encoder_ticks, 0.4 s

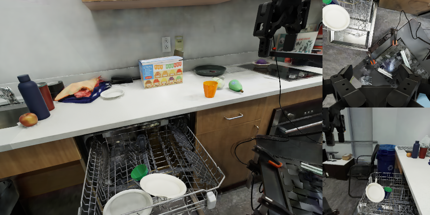R joints -202 -109 99 -77 -91 17, 360 -5 298, -5 1 -100, -63 -77 2, 85. Camera 444 457 366, 39 -80 -45, -91 -41 -7
-250,808,3174,1168,1015,2245,85

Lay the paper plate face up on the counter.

-152,1042,3012,1181,963,2278,85
